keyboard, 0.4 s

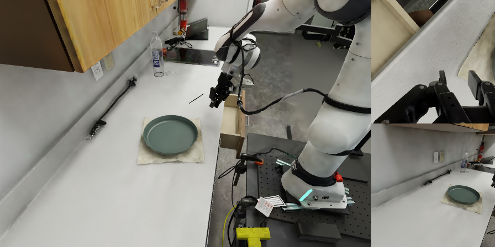R 142 593 807, -35 91 -23, -72 -42 -55, 34. Camera 870, 0 66 75, 100 0 0

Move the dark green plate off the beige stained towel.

> a43 f2 s20 q2 l1 x1
